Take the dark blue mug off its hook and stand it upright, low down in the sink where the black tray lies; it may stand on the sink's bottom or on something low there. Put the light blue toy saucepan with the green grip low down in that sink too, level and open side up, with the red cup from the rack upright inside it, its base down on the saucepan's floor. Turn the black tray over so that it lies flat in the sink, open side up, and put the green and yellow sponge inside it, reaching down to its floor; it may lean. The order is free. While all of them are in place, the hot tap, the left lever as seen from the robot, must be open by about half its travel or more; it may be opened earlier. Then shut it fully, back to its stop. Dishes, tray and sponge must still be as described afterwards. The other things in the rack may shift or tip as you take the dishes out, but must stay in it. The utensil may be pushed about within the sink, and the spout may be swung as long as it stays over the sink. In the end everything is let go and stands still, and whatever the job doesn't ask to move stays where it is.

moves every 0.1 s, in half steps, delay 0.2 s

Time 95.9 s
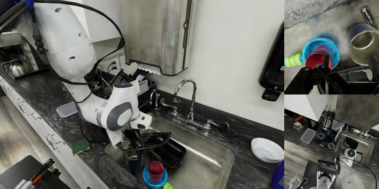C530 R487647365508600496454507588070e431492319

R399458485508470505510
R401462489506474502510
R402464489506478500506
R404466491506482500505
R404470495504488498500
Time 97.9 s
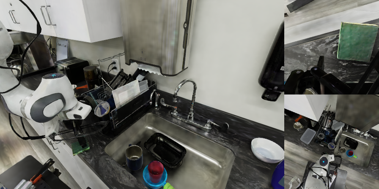C530 R423638374503600504445499583086e395479314

R480486501496508500500
R480486501496508500500
R480486501496508500500
R480486503496508500500
R486488501496506500500
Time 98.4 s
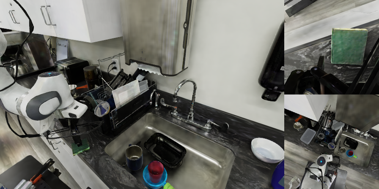C530 R418637375503600503449499586086e392479313

R492488501
R496490500
R496490500
R496490500
R496490500
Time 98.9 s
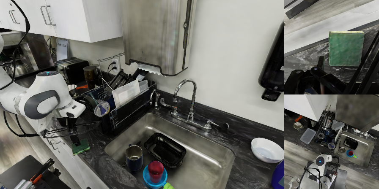C530 R417636376503600503451499587086e391479313

R498490502
R500492500
R500496500
hold
hold
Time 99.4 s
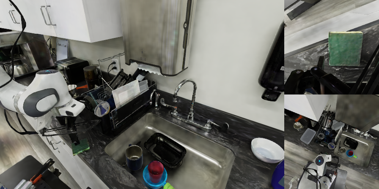C530 R416635376503600501452500588086e389479312

hold
hold
R502522500498498502500
R502540500498498506500
R504558500497498508500
R502568506499500512500
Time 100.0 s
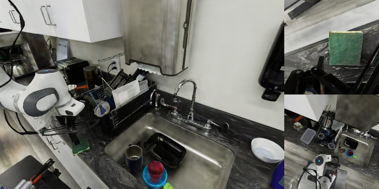C530 R417635375504600501451501587086e390479312

R497568514503500512500
R493568518505502512500
R489562519505502510500
R485556517505500510500
R483548517503500508500
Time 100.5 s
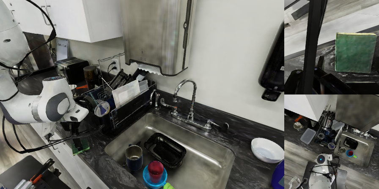C530 R419644374503600497451504587086e404481318

R485540513504500506500
R487530511506500506460
R489524509506500506460
R489518507506498506460
R489516507504498504460
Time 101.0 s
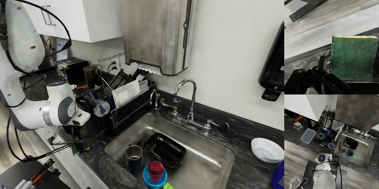C530 R418649375502600497451503587078e411485325

R490516505504498504460
R490516505504498504460
R490514503504500506460
R492512503
R492510503
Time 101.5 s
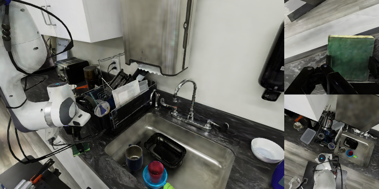C530 R418650375501600498451502587064e411486325

R492510503
R492510503
R496494502502494504490
R502478502502488504490
R510452501502476504490
R523428492500468502490
R530436478496474496490
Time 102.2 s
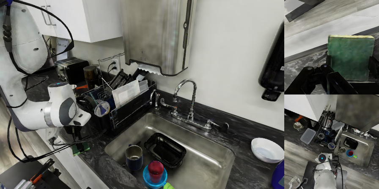C530 R417649377499600500449499586064e411485324

R531452464495480492490e419468450
R523472457493486489490
R517486459492492493490
R514492465492494495490
R512492471492496495490
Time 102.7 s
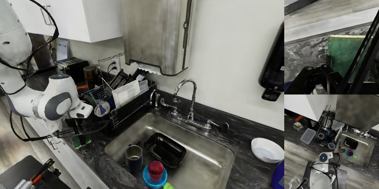C530 R419641379497600503440496580064e406482318

R512492473492496495490
R511492479494496496490
R509494485496496496490
R507496492
hold
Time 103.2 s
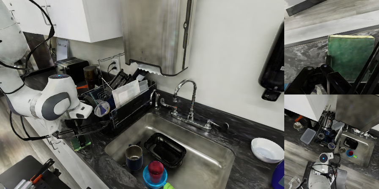C530 R420641376498600500439499579064e403481317

hold
R498502504
R498502504
R498502504
R498502504
R498502504
R498502504
R498502504
R498502504
R498502504
R498502504
R498502504
R498502504
hold
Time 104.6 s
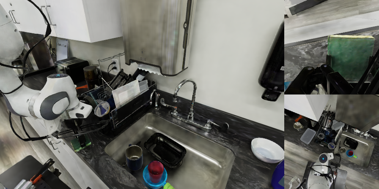C530 R421640375500600499438501579064e401480316

hold
hold
hold
hold
hold
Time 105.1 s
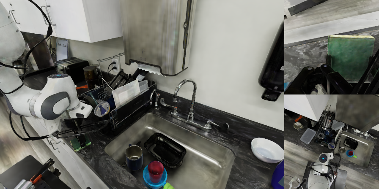C530 R420640375499600499438500579064e402480316

R522498494502492498490
R543498487502484498490
R571496481502476496490
R588496476504470496490
R588496476504470496490
R588496474504478498490
R586498476504484498490
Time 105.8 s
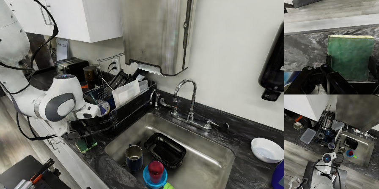C530 R430640372500600499429501571064e404481315

R588500474504488498490
R590502478502492500490
R590504480
R589506484
R591508494502498502490
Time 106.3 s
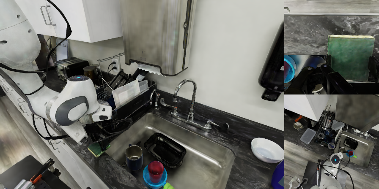C530 R447639367502600501424501564064e410481312

R592510504
R592512510502500500490
R591514520
R590514526504500500490
R588516532
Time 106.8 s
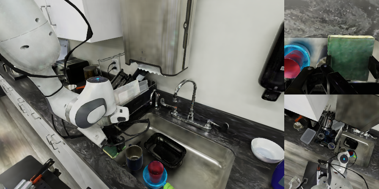C530 R466640365503600502423501564064e420484310

R588516536504500500490
R588518538
R587518540502500500490
R587520542502500500490
R587522546502498498490
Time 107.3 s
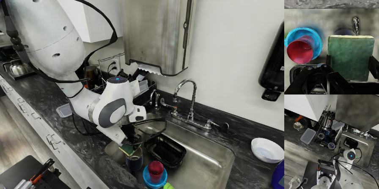C530 R483641369505600505424501565064e431490310

R587522546e554546528
R585530548502498500490
R583534550
R579538553502500500490
R574550555
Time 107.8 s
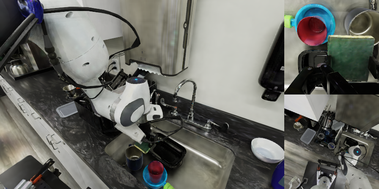C530 R501644374507600506425501566064e441497312

R568562555
R564568554
R558578554
R554584554
R551586552
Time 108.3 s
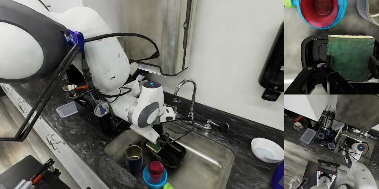C530 R515652381507599507425501567064e451508316

R543592549
R537596545
R529588540
R522584534
R514574529
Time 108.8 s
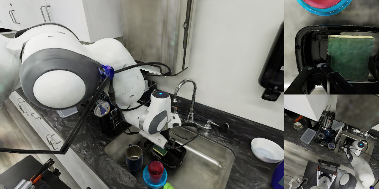C530 R523667387507599507425500567064e459523321

R510564525e507556539
R506552522e502546534
R504542524
R500528526
R500524526
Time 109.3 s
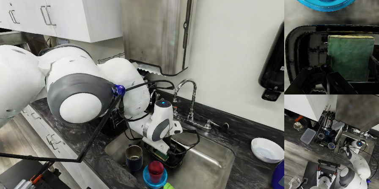C530 R526679388506600506425501566064e462534325

R499522522
R499522522
R497524522
R497526522
R497522522506500498490
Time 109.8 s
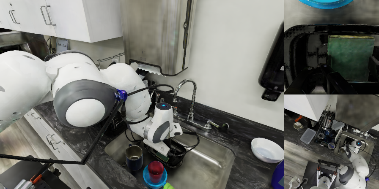C530 R526683389506600505425501566064e463538327

R497516522506500498490
R497510522506500498490
R495506522
R495506522
R493508522
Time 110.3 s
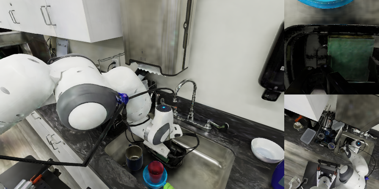C530 R527685389506600505425501566064e463540327

R493508518
R493508514
R493508508
R496508502
R496506500
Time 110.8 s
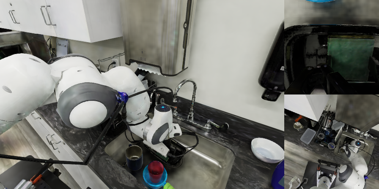C530 R526685391507599507425501566064e463540329

R496506498
R496506498
R498504498
R500500498
R500500498500500500524
R500500498500500500524
R500500498500500500524
R502498498500500500518
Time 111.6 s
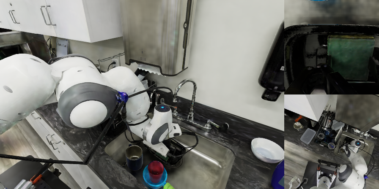C530 R526686392507599508425500566067e462541329

R506492498500500500508
R508488499
R506488498
R502490496
R498492496
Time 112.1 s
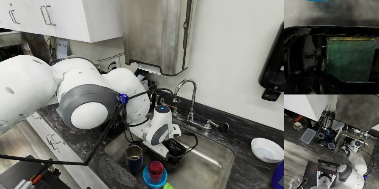C530 R526687392507599508425500566088e463541329

R496494494
R496494494
R496494494
R492468493
R488444493
R481402491502500498500
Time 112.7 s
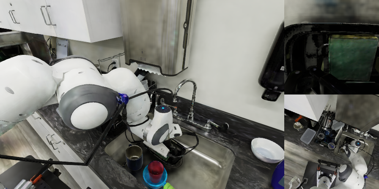C530 R527686392508599508425500566088e462540328

R473370486506498494500
R463348481515498487488
R457336479523496482488
R450336475530496478482
R444338472532496476491
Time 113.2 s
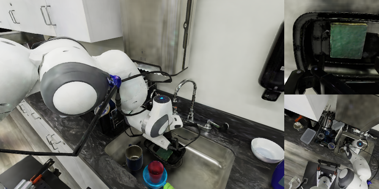C530 R528668392513598513424501565081e459527325

R450384475523496482492e443398454
R457430479513496489500
R467468490506496494500
R480486501
R490494505
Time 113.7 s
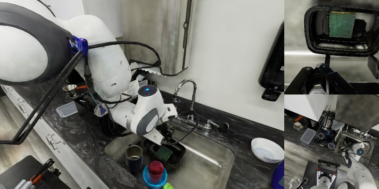C530 R523646388523593527423501564067e451508316

R496494506
R498494506
R500496504
R500496502
hold
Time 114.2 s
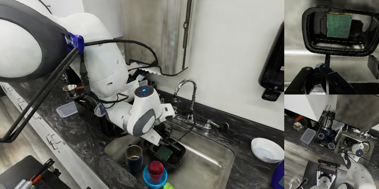C530 R521645389524593529423500563067e450507316

hold
hold
R500500502500502502500e500500498
R499500510504506504500e504504498
R499502522510514507500e508510499
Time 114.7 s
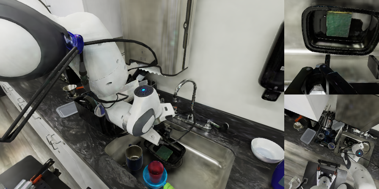C530 R521645389524593529423500563067e450507316

R497502538515522509500e514516499
R498504554521530511500e522526499
R499504570529538516500e530536498
R500506582535544518500e536546496
R506504593541548523500e544554495
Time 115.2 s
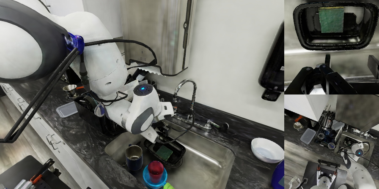C530 R520642394524591533429493571067e450507315

R511500599544552527500e549562493
R513494603548556531500e549566491
R517486605550558535500e549568489
R519480604552558538500e549570489
R521474600553558540500e547572487
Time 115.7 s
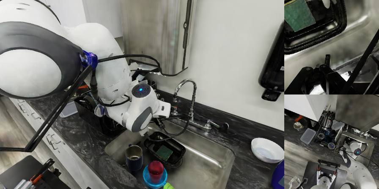C530 R518639409523585548456465583067e454512314

R524470594553556542500e545572487
R524466586553552544500e543570485
R527466578551548544500e539568485
R527464568547544541500e535564484
R528468558541540539500e531560488
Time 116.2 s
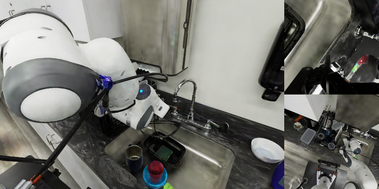C530 R519630425524572565495434575067e460519311

R525474548536534535500e527554492
R524482538530528530500e522548496
R520494527522520524500e518542499
R517504519515514515500e514536503
R515512513509510511500
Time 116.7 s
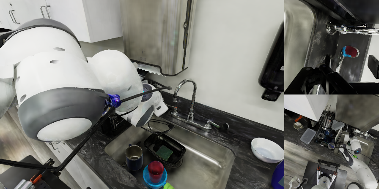C530 R522621433525562575522421557067e463525308

R511516509505506508500
R509516509505506508500
R509514509506506506500
R509514509504506506500
R509512509504504504500
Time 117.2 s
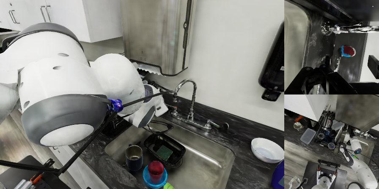C530 R523621434525560576526420554067e464527308

R505510508
R503506508
R500502506
hold
hold
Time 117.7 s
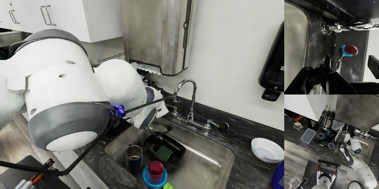C530 R524623435525559577530420552067e465529308

hold
R500502494
R500502494
R500500496
hold
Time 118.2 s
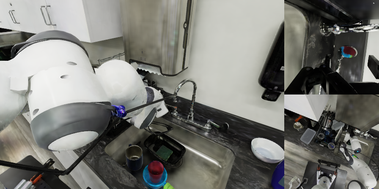C530 R524623436526558577529419551067e465530309

hold
hold
hold
R500498498
hold
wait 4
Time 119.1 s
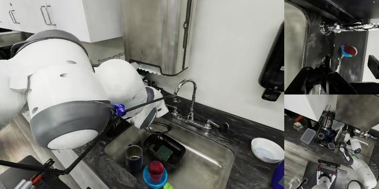C530 R524623436526559577529419552067e465530309

hold
R501512512
R506524526
R513536545
R520544557
R524550562
R526554558
R527552550
R527548542
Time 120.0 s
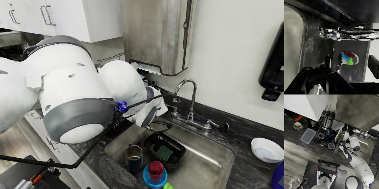C530 R524626442526559577527420553067e465533315

R526544534
R524540530
R520536523
R519534519
R517532515
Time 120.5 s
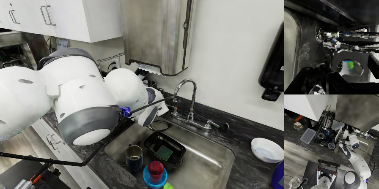C530 R526630448526558577528419552067e466540320

R515532513
R510538503
R506542494496498498500
R503544480493496489500
R500542470489492481500
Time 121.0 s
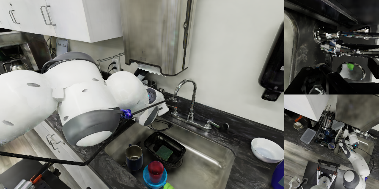C530 R527632450526558577529419552067e466542321

R497532460486488473500
R491524449482486467500
R490522435476484464500
R491522425472482464500
R495520423470480464500
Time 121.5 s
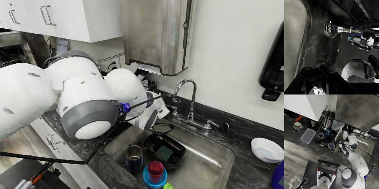C530 R528635446531558575515419557067e464540325

R497518422471480462500
R503518424469478462500
R505520428471476462500
R500522446476482472500
R499524452478482474500
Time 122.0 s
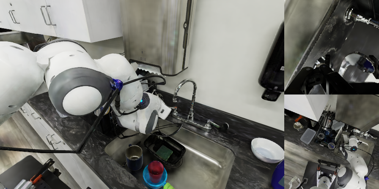C530 R530634436537561570489428568067e460531329

R497526458478480476500e499490492
R497526462478480476500e501492490
R494528468481484483500
R494530468483486485500
R494530468483486487500
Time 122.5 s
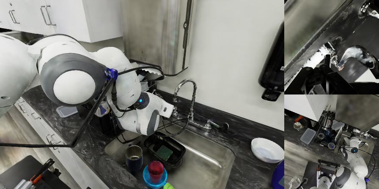C530 R533632430541562567471439574067e457527330

R496530466481484485500
R498530466481484483500
R496532470483486485500
R490534477487488491500
R485534483488490495500
